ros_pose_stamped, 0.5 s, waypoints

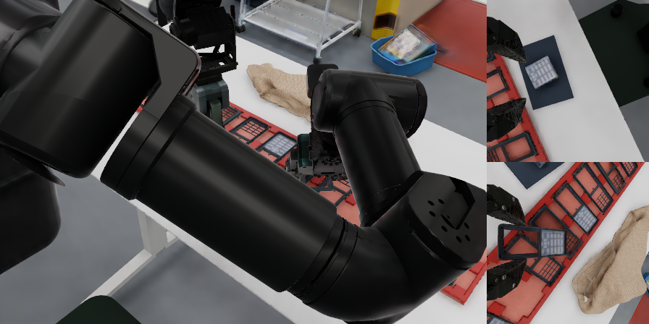R 450 -172 65, 41 29 -86, 65 -76 5, 54. L 363 12 82, 1 0 -100, 41 91 1, 59. Camera -182 -559 763, 55 49 -67, 67 -75 0
right_pose: {position: {x: 0.4499, y: -0.1719, z: 0.0651}, orientation: {x: -0.904, y: -0.339, z: -0.252, w: 0.068}}
right_gripper: {position: 0.0537}
left_pose: {position: {x: 0.3628, y: 0.0115, z: 0.0816}, orientation: {x: 0.212, y: 0.977, z: 0.003, w: 0.004}}
left_gripper: {position: 0.0589}

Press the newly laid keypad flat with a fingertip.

right_pose: {position: {x: 0.4631, y: -0.2303, z: 0.0495}, orientation: {x: -0.935, y: -0.134, z: -0.329, w: 0.014}}
right_gripper: {position: 0.0396}
left_pose: {position: {x: 0.3499, y: 0.0041, z: 0.0566}, orientation: {x: 0.044, y: 0.999, z: 0.000, w: 0.002}}
left_gripper: {position: 0.0597}
